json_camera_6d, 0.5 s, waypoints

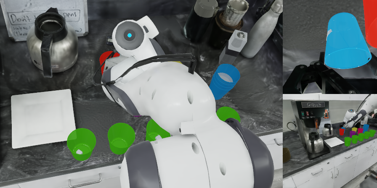R -47 -167 1031, -6 -9 99, -98 -18 -7, 74. Camera 854, 15 -53 -83
{"arm": {"position": [-0.047, -0.167, 1.031], "rotation": [-0.187, 0.979, 0.075, -0.981, -0.182, -0.074], "gripper": 0.074}}

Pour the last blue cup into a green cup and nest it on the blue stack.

{"arm": {"position": [-0.046, -0.168, 1.027], "rotation": [-0.187, 0.979, 0.076, -0.981, -0.181, -0.073], "gripper": 0.034}}
